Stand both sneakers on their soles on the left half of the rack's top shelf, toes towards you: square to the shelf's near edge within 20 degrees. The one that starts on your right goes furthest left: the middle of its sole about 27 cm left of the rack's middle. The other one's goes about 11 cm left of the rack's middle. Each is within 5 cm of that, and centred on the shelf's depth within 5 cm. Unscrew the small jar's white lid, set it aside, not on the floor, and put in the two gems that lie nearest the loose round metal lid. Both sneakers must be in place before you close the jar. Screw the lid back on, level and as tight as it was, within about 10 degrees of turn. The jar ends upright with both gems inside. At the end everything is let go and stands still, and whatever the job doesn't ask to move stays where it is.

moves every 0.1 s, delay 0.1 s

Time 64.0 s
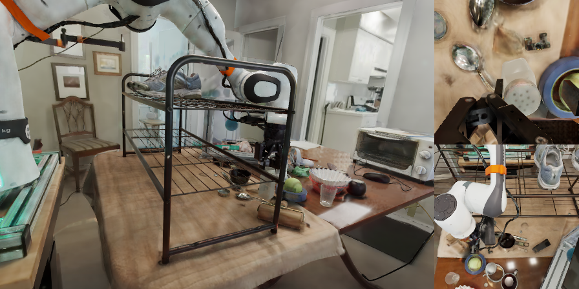C514 R548569442499600503586499551070e447449411

R500493489496502499500
R500493491496502499500
R499493493497501499500
R499494496
R499496498
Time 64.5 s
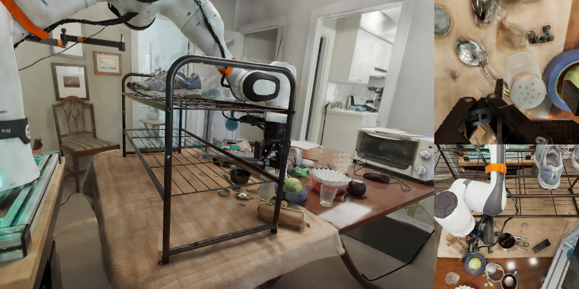C514 R549568440500600500587500550070e446448411

R499498499
hold
hold
hold
hold
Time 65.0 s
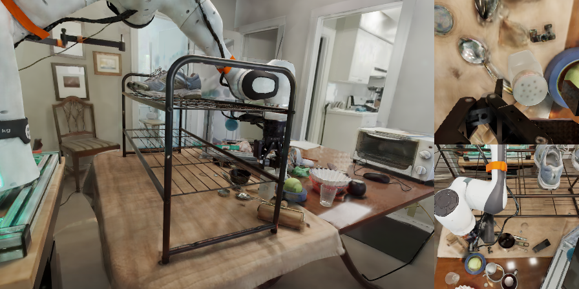C514 R548567439500600500587500550070e446447411

hold
R501502499500500500489
R501503497500500500489
R501503497500500500486
R501503497500500500495
R501502499
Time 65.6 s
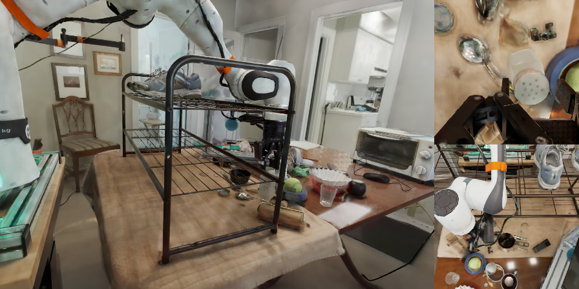C514 R548567438500600499587500550053e446447411

R502502500
R502502500
R502502500
R502502500
R502502500
R502502500
R502502500
R502501500500499500460
R502501501500499500460
R502500502500499500460
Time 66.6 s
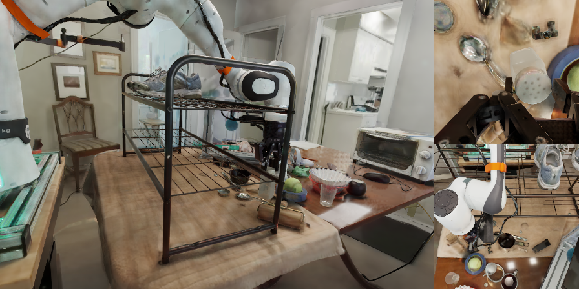C514 R548568438500600499587500549041e446447411

R502500502500499500460
R501500501500499500460
R500500501500500500460
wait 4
R500502500
R500504500
R499504500
R499504500
R499504500
R499504500
R499504500
R499504500
R499504500
R499504500
R499504500500499501490e501502500
R499503500500496501490e501502500
R499503500500492501490e501502500
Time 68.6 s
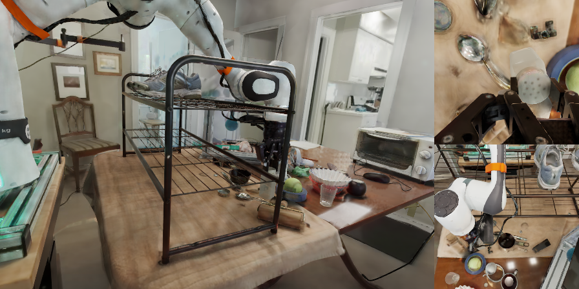C514 R549568438501600499586500550040e446447411

R499503500500488501490e501502500
R499503500500483501490e501502500
R498503500500479501490e501502499
R498503500500475501490e501501499
R498503499500472501490e501501499
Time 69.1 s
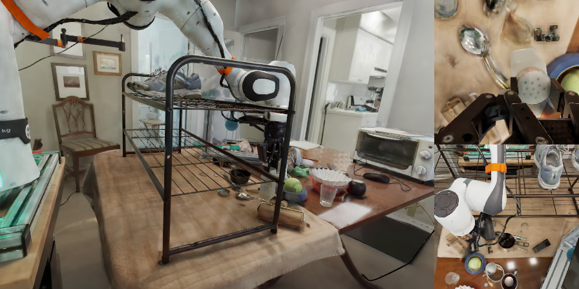C514 R549568438501600499571500570040e446448411

R498503499500470501490e501501499
R498503499500468501490e501501499
R498503499500466501490e501501499
R498503499500464501490e501501499
R498503499500464501490e501501499
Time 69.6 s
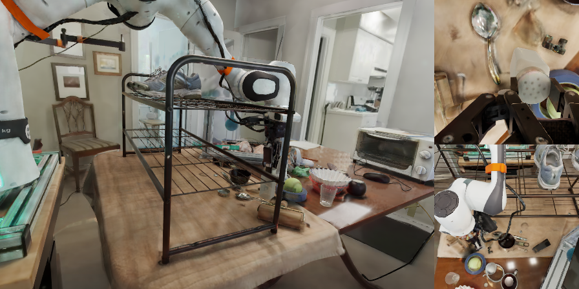C514 R549568438501600499541500591040e446448411

R498503499500464501490e501501499
R498503499500464501490e501501499
R498503499500465501490e501501499
R498503498500466501490e501501499
R497503498500468501490e501501499
